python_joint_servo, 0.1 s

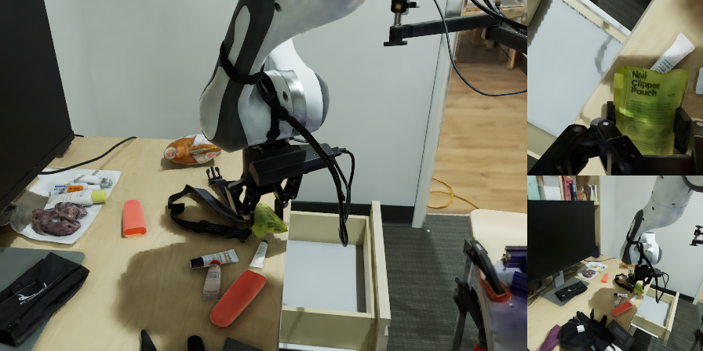R joints 9 39 -30 -124 43 155 -2, 489 -236 51, 1 -3 -100, 78 63 -1, 53. Camera 315 563 631, 18 -84 -51, -98 -21 0
arm.servo_j([0.158, 0.688, -0.519, -2.163, 0.747, 2.709, -0.041])
arm.gripper.move(0.053)

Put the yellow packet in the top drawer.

arm.servo_j([0.041, 0.647, -0.470, -2.183, 0.767, 2.757, -0.255])
arm.gripper.move(0.013)
